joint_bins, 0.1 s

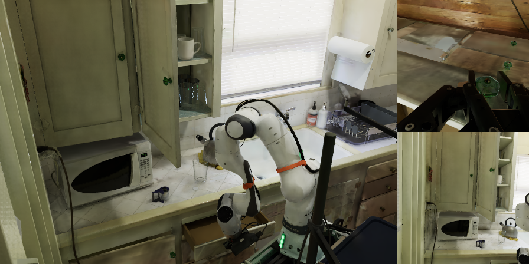R joints 14 40 10 -149 -98 145 136, 252 63 -151, 13 -46 -88, 29 86 -41, 33. Camera -649 1148 1142, 67 -60 -43, -67 -74 0

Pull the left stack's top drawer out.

127 128 129 128 128 128 128 209
